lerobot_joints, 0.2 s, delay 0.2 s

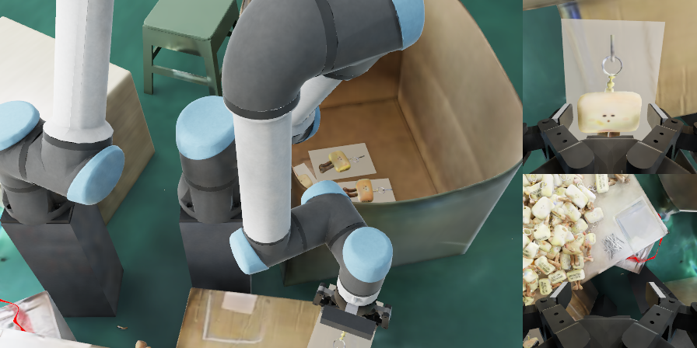R joints -204 -118 117 -90 -90 17, 328 -183 433, 2 -1 -100, -67 -74 -1, 85. L joints -155 -61 147 -173 -88 46, 233 448 27, -5 2 -100, -36 -93 0, 85. Camera 687 272 1064, -62 0 -78, 1 100 0
{"right_j1.pos": -204.5, "right_j2.pos": -117.6, "right_j3.pos": 116.6, "right_j4.pos": -90.0, "right_j5.pos": -90.0, "right_j6.pos": 17.4, "right_grip.pos": 100, "left_j1.pos": -154.6, "left_j2.pos": -61.4, "left_j3.pos": 146.8, "left_j4.pos": -173.3, "left_j5.pos": -87.7, "left_j6.pos": 46.2, "left_grip.pos": 100}

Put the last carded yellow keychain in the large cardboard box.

{"right_j1.pos": -204.5, "right_j2.pos": -117.6, "right_j3.pos": 116.6, "right_j4.pos": -90.0, "right_j5.pos": -90.0, "right_j6.pos": 17.4, "right_grip.pos": 100, "left_j1.pos": -154.5, "left_j2.pos": -59.8, "left_j3.pos": 146.7, "left_j4.pos": -174.8, "left_j5.pos": -87.7, "left_j6.pos": 46.3, "left_grip.pos": 100}
